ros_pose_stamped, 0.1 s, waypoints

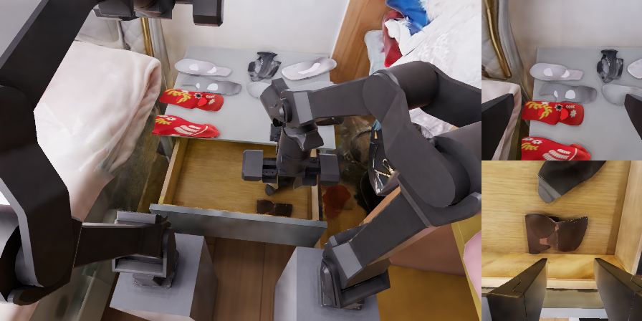R 199 -66 325, -1 -1 -100, 3 -100 1, 34. L 349 161 611, 75 -1 -66, -1 -100 0, 86. Camera -108 0 879, 55 6 -84, 11 -99 0
right_pose: {position: {x: 0.1988, y: -0.0658, z: 0.3254}, orientation: {x: 1.000, y: 0.017, z: -0.005, w: 0.005}}
right_gripper: {position: 0.0344}
left_pose: {position: {x: 0.3492, y: 0.1605, z: 0.6114}, orientation: {x: 0.910, y: -0.002, z: 0.414, w: 0.003}}
left_gripper: {position: 0.0859}

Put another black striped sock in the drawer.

right_pose: {position: {x: 0.2004, y: -0.0658, z: 0.3339}, orientation: {x: 1.000, y: 0.015, z: -0.003, w: 0.004}}
right_gripper: {position: 0.0337}
left_pose: {position: {x: 0.3493, y: 0.1606, z: 0.6116}, orientation: {x: 0.910, y: -0.002, z: 0.414, w: 0.002}}
left_gripper: {position: 0.0860}
